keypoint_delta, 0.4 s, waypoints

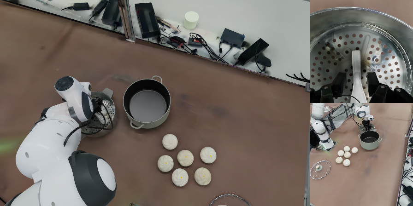R -343 930 302, 0 100 0, 66 0 75, 39. Camera 953, -1 93 36, 100 1 0

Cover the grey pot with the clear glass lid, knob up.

R501497498503500502497500495
